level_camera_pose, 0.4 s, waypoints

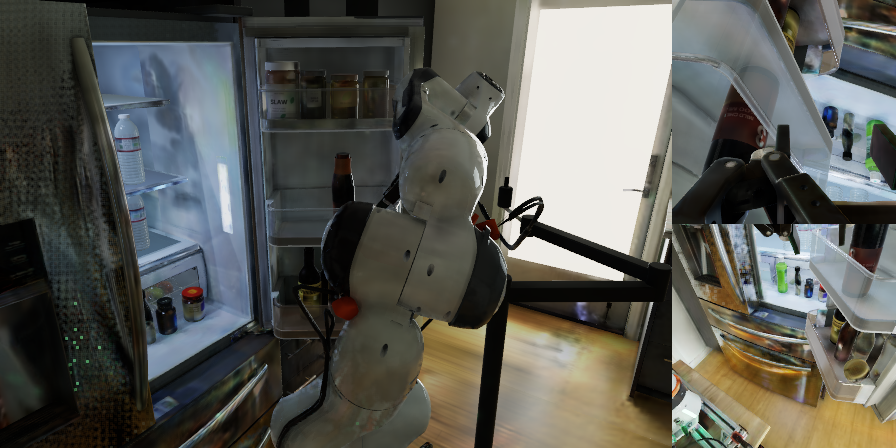R 112 327 1053, -52 78 36, -36 19 -91, 53. Camera 789, 0 34 94, 100 0 0
R528582513448578536464519409053

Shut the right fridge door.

R528584522443576530477520405053
